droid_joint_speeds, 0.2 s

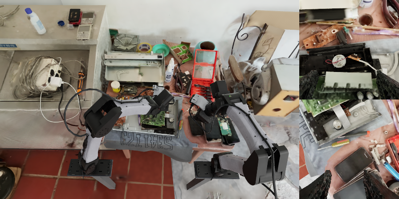R joints 10 69 56 -60 -18 -46, 231 -214 152, 22 35 -91, 85 -52 0, 48. L joints -53 115 75 -19 -29 -38, 357 -17 67, 66 -7 -74, -11 -99 -1, 85. Camera -192 24 964, 53 0 -85, 2 -100 1

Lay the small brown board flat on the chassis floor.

[0.00, 0.00, 0.00, 0.00, 0.00, 0.00, 0.48, 0.02, -0.11, 0.32, -0.44, 0.02, 0.00, 0.09]
